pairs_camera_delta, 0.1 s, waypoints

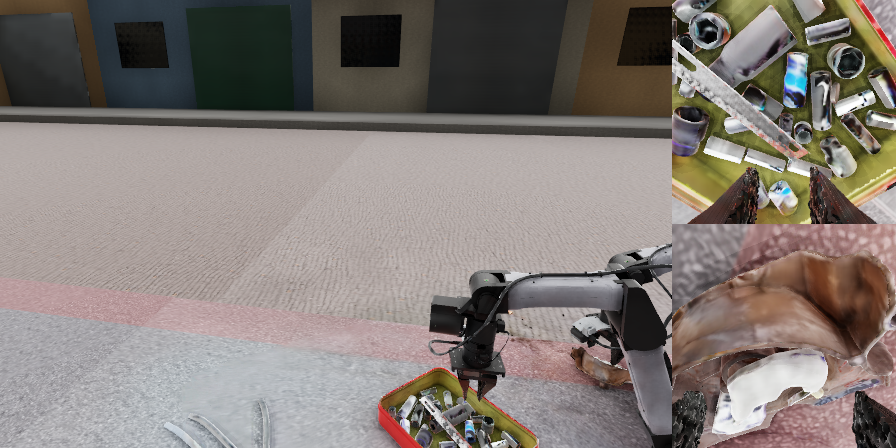R 712 341 1059, -1 94 35, -24 -34 91, 72. L 287 359 839, 1 94 34, 98 5 -17, 27. Camera 1063, 0 -94 -35

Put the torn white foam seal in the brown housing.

R: position x=+9 y=-62 z=-24 rotation rx=+0.3 ry=+0.8 rz=-0.5 grip=+1 | L: position x=+0 y=+0 z=+0 rotation rx=+0.0 ry=+0.2 rz=+0.2 grip=-1
